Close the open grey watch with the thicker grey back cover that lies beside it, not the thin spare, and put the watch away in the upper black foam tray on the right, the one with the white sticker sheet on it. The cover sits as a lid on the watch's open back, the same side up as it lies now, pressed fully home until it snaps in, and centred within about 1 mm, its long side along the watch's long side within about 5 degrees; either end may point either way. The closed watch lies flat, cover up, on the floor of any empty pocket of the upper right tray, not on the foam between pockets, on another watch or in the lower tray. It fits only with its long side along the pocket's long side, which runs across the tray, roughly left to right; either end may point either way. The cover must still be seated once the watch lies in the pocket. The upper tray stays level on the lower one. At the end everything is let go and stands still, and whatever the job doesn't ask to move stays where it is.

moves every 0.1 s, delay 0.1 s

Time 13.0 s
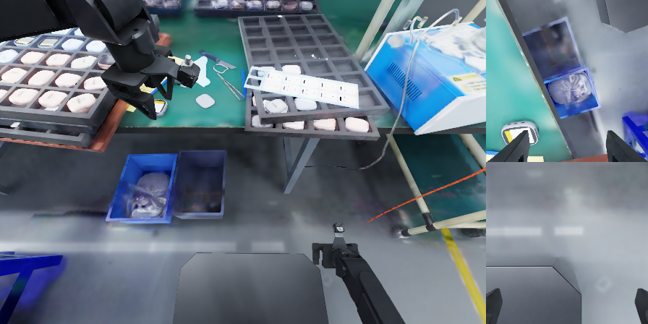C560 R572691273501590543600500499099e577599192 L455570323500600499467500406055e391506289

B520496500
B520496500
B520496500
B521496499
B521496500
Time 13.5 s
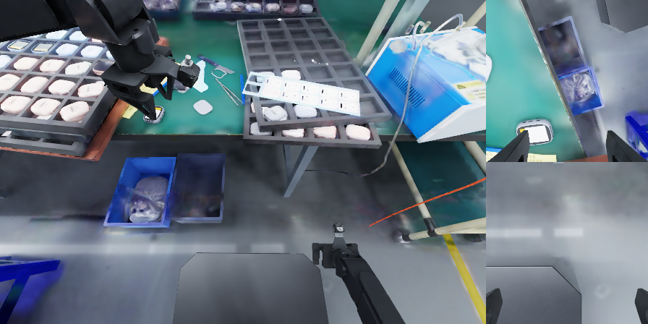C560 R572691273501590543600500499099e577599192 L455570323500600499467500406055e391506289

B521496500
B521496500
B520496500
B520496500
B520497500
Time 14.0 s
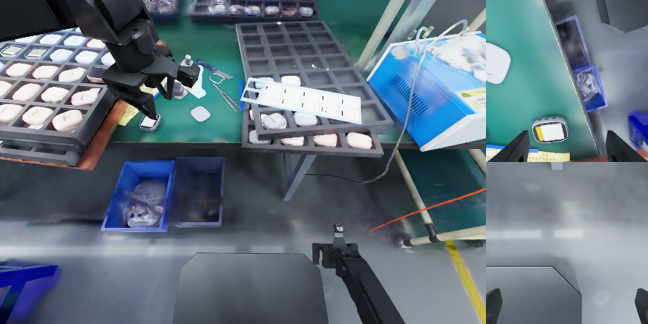C560 R572691273501590543600500499099e577599192 L455570323500600499467500406055e391506289

B520497500
B520497500
B520496500
B521496500
B521496500
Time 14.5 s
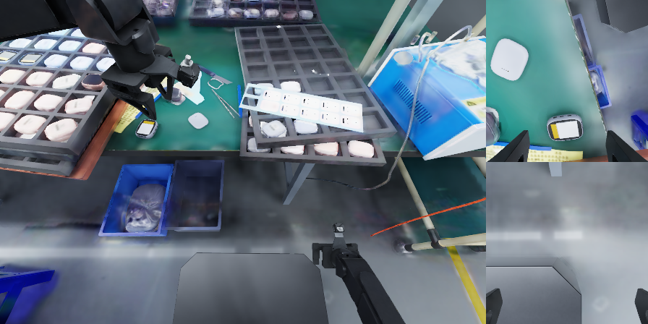C560 R572691273501590543600500499099e577599192 L455570323500600499467500406055e391506289

B521496500
B521496500
B520496500
B520496500
B520496500
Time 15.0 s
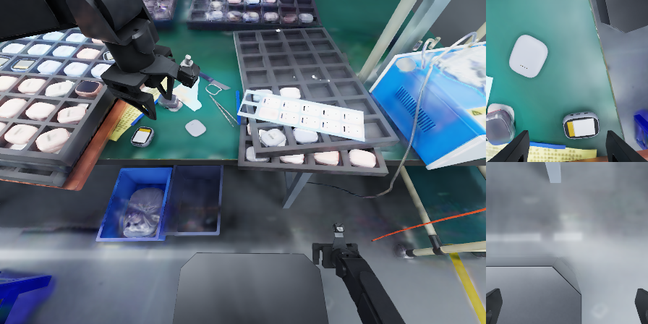C560 R572691273501590543600500499099e577599192 L455570323500600499467500406055e391506289

B520496500
B520496500
B521496500
B521496500
B521497500
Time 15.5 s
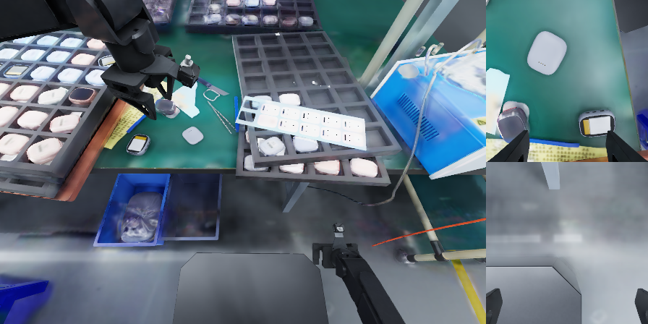C560 R572691273501590543600500499099e577599192 L455570323500600499467500406055e391506289

B521497500
B515497500
B510498500
B505498500
hold
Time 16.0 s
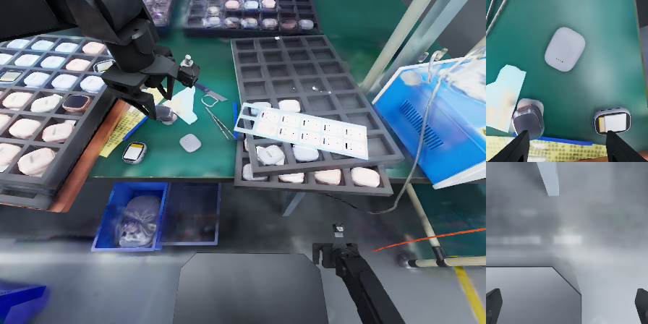C560 R572691273501590543600500499099e577599192 L455570323500600499467500406055e391507290

hold
hold
L507514498500507500500
L513527497500514500500
L513523495498510500500
L513523495498510500500e513504512
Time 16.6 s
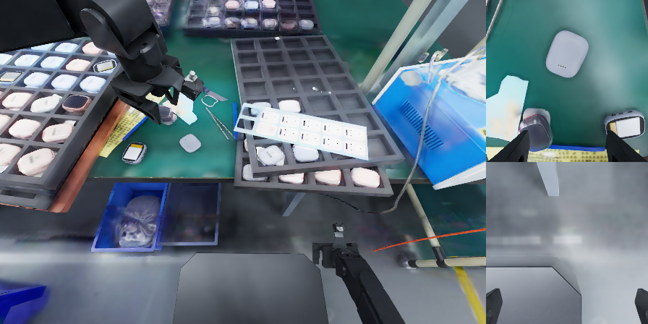C560 R572691273501590543600500499099e577599192 L458577322499600500455500410055e393509292

L511522498500512499500e513503511
L509520496499510501500
L509515499500508500500
L507518497499508500500
L508517496498506499500
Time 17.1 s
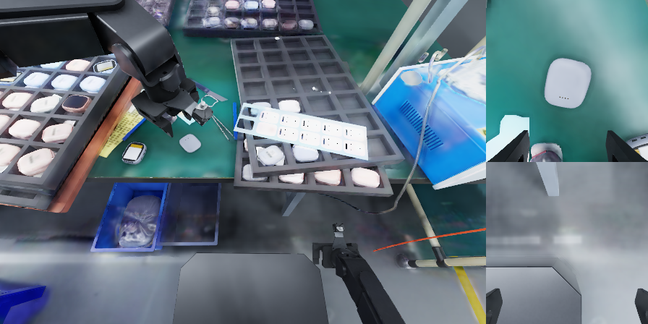C560 R572691273501590543600500499099e577599192 L461586322499600501441500420055e398513296

L508513497499505499500
L506510499499504500500
L506509498499504500500
L504506499
L503506498499505499500
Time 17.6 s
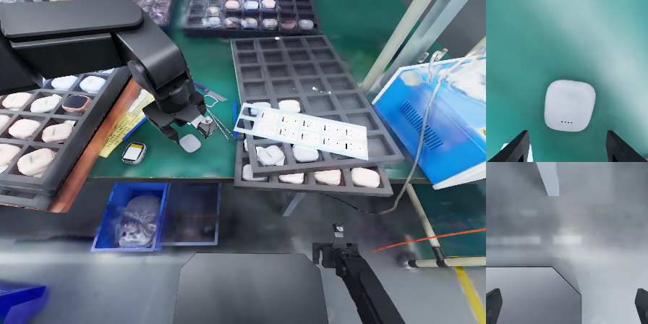C560 R572691273501590543600500499099e577599192 L463590321498600501435500424055e400519298

L502507499499509499500
L503510499499510499500
L504508499499507499500e504504503
L504504498e503498502
hold
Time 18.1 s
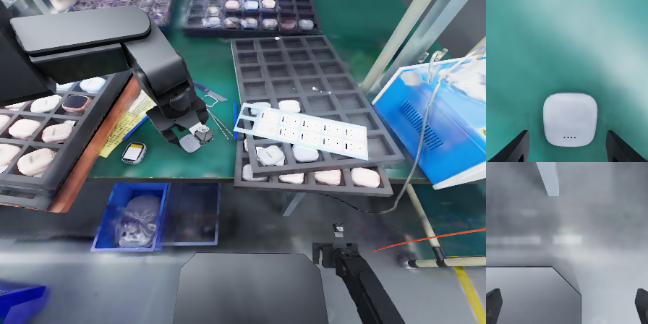C560 R572691273501590543600500499099e577599192 L464595320500600499426499433055e401522298

L501497501
L502496501
L502496501
L501497500
hold
hold
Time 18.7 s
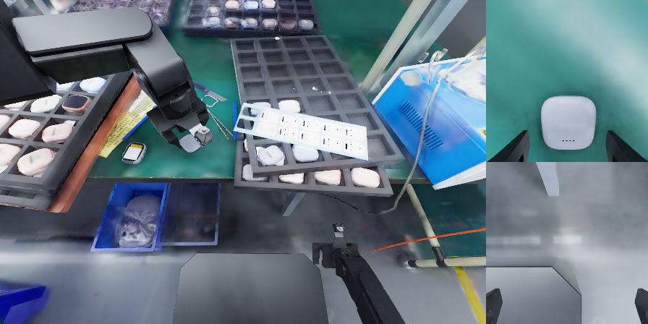C560 R572691273501590543600500499099e577599192 L464594321500600499426499433055e401522298

hold
L501503500
L500506500
L500509499
L500509498
L501511497e502500501
L501512497e502498502
L498508496
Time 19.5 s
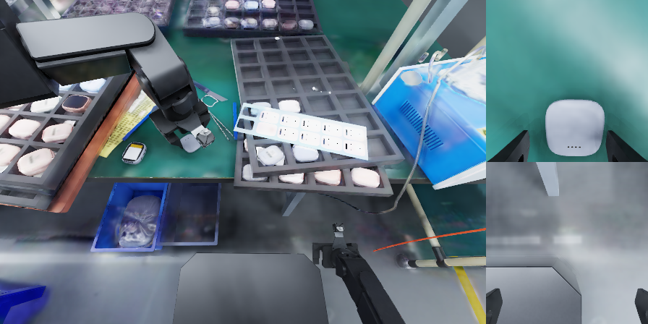C560 R572691273501590543600500499099e577599192 L464597321500600500426500433055e401522299

L499502499
L499502499
L499502499
L499502499
L499502499
L499502499
L499502499
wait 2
L499501500500499500495
L499501500500499500495
L500501500500499500490
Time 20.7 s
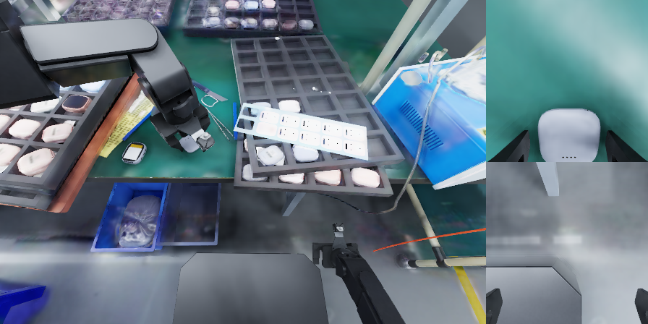C560 R572691273501590543600500499099e577599192 L464597321500600500426500433051e402522299

L500500501500499500490
L500500501500499500490
L500499501500499500490
L500499501500499499491
L500500501500499499492
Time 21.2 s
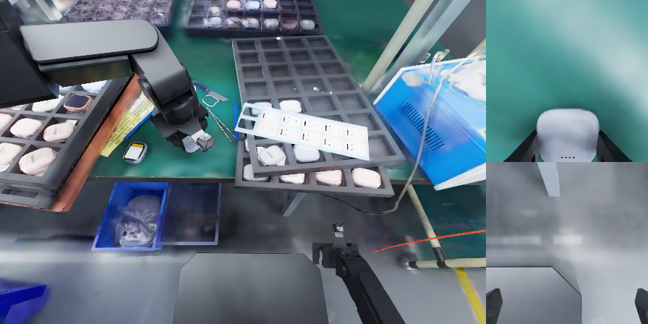C560 R572691273501590543600500499099e577599192 L464597320500600500426500433040e402522299

L500500502500499500495
L500499502500499500495
L500499502500499499505
hold
L500499502
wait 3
L496490500500491500500
L493479499500483500500
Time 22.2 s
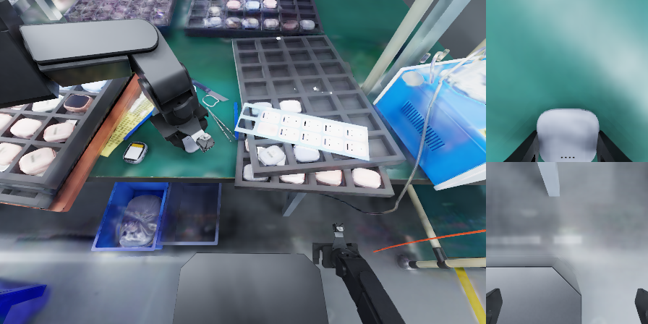C560 R572691273501590543600500499099e577599192 L466597320502600499430501428040e401520299

L486478500501483502500
L489479500502483501500
L491487494500484501500
L491488493499484501500
L488488495500483500500
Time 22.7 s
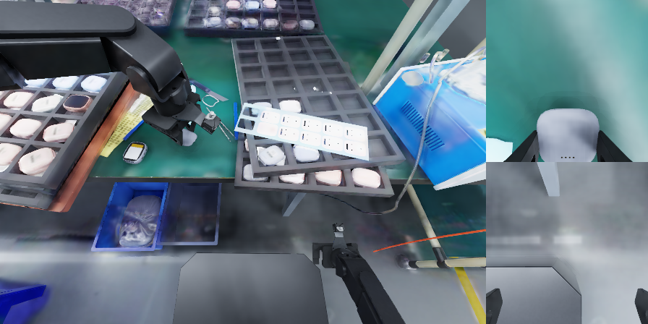C560 R572691273501590543600500499099e577599192 L462590320500600499459499409040e397513296

L488490495501483500500
L487492493500483500500
L488493493500483500500
L488493493500483500500
L488494492500483500500
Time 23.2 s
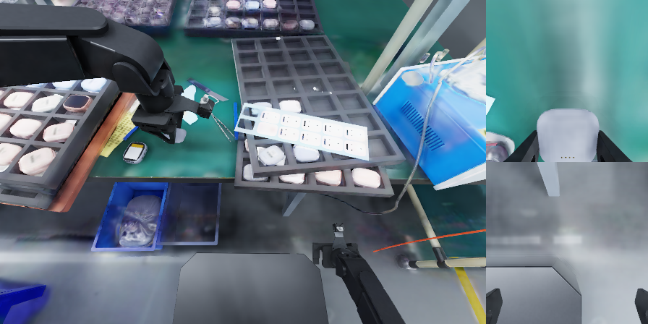C560 R572691273501590543600500499099e577599192 L456588319499600500492500400040e391511290

L488496492500483499500
L489497491500484499500e489490488
L489498491499483499500e491490489
L488495492499484500500
L489495493500483500500
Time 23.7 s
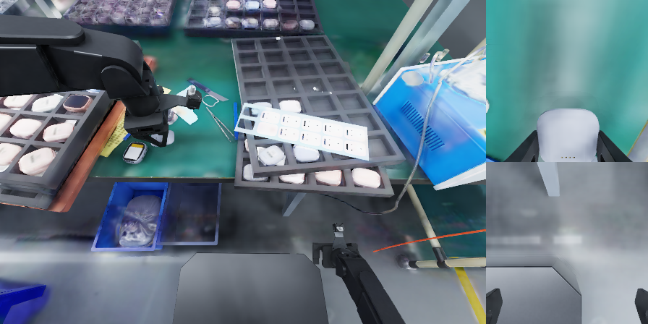C560 R572691273501590543600500499099e577599192 L450588318499600499526499404040e386509285

L489495493501483499500
L491496491500483499500
L490497490499483499500e491495489
L492496492500483498500e493493490
L490497491499483499500
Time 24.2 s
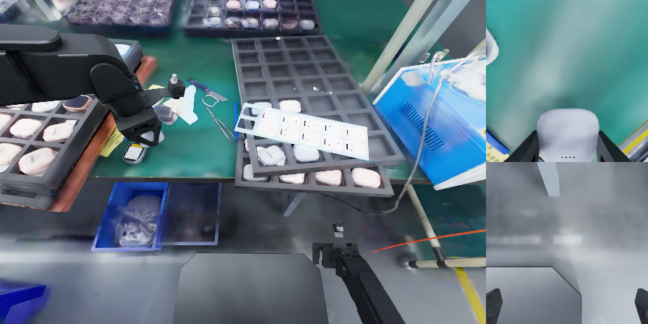C560 R572691273501590543600500499099e577599192 L444588316499600500558500419040e382509280

L489495493500483500500
L490495493500483500500
L492496492500484498500
L491498492500484498500
L491497493500482499500
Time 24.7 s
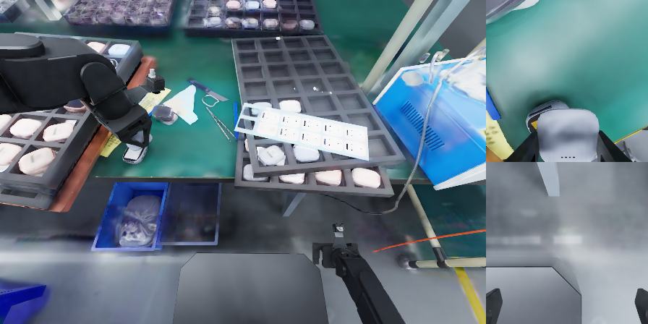C560 R572691273501590543600500499099e577599192 L437587315498600500582501443040e379508276

L493498492499483499500
L498500491499492498500
L497502491499492498500
L496502492499489499500e497498496
L496502492499490499500e498498496
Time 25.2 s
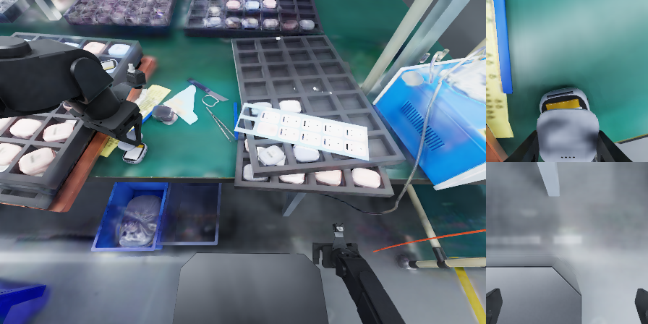C560 R572691273501590543600500499099e577599192 L434587314499600501594501466040e377509273

L497503493499491499500
L499504495500489499500
L500505496500489499500
L504505493498495498500
L505502494
